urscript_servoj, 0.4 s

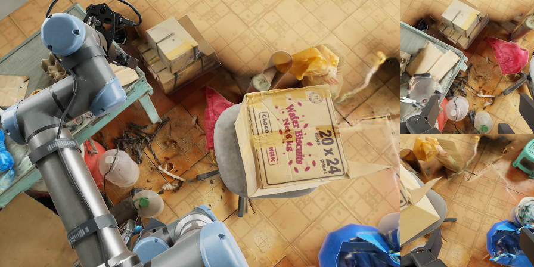R joints -72 -54 -113 -76 83 14, 375 -332 548, 48 2 -88, 3 -100 -1, 87. L joints -32 -85 -99 -72 78 47, 430 613 468, 30 9 -95, 15 -99 -4, 88. Camera 181 225 1297, 20 10 -97, 46 -89 0
servoj([-1.2555, -0.9415, -1.9676, -1.3206, 1.4451, 0.2434]) # right
rq_move(1) # right
servoj([-0.5632, -1.4840, -1.7296, -1.2595, 1.3628, 0.8280]) # left
rq_move(0) # left

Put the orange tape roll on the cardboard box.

servoj([-0.4228, -1.8256, -1.6118, -1.1249, 1.4456, 0.9026]) # left
